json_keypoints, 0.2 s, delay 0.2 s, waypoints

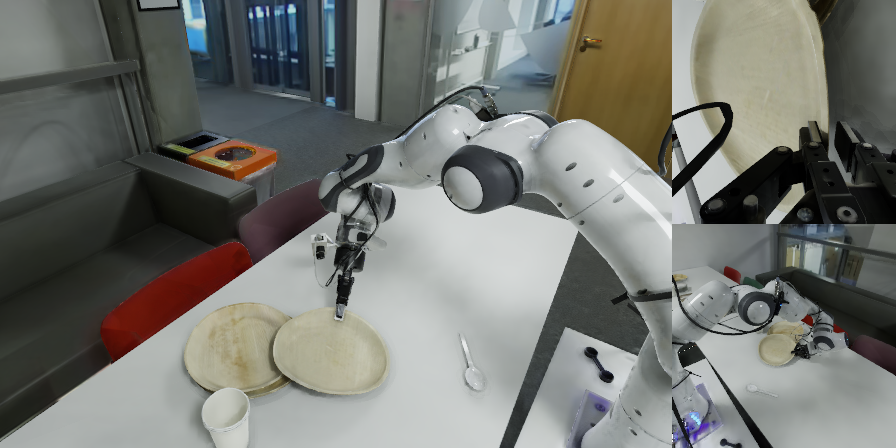R 588 2 30, -31 70 -64, 43 -50 -76, 19. Camera 131 591 727, 53 -67 -51, -78 -62 0
{"arm": {"points": [625.7, -82.6, 106.3, 579.6, 11.3, 44.2, 596.2, -8.0, 14.9]}}

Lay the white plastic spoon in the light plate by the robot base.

{"arm": {"points": [625.4, -86.0, 110.7, 579.0, 7.9, 48.9, 595.9, -11.7, 19.1]}}
